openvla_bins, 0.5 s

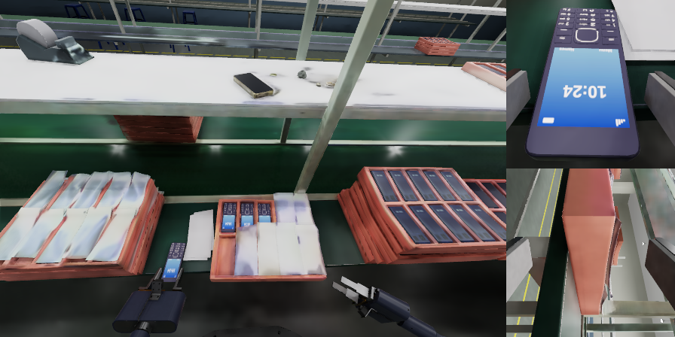R 301 398 650, -87 -39 29, 6 -67 -74, 68. L -283 357 644, -2 -31 95, 100 3 3, 68. Camera 754, 5 -67 -74

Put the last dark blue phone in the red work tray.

128 128 128 128 128 128 191 128 128 128 128 128 127 131
